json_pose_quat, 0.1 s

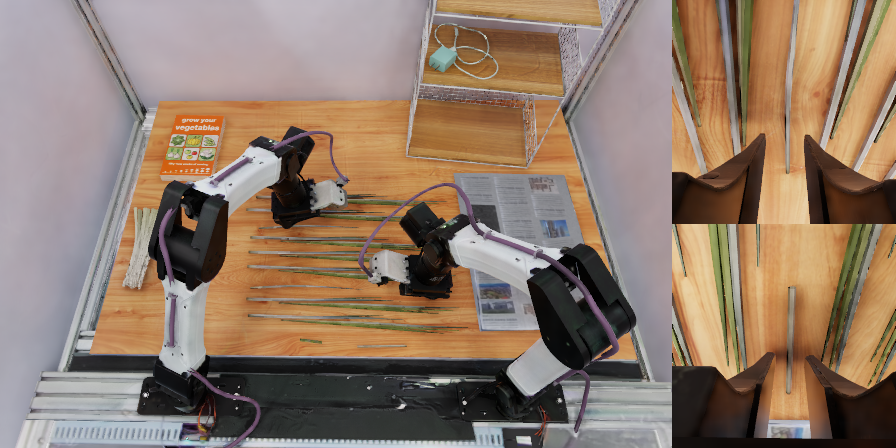R 221 -169 18, 1 17 -98, 100 1 1, 21. L 384 142 35, 5 -18 -98, -100 -7 -4, 24. Camera -168 8 960, 50 2 -86, 2 -100 -2
{"right": {"position": [0.221, -0.169, 0.018], "rotation": [0.059, -0.700, -0.709, -0.064], "gripper": 0.021}, "left": {"position": [0.384, 0.142, 0.035], "rotation": [0.048, 0.726, -0.682, 0.080], "gripper": 0.024}}

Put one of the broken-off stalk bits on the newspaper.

{"right": {"position": [0.220, -0.167, 0.010], "rotation": [0.070, -0.709, -0.699, -0.058]}}
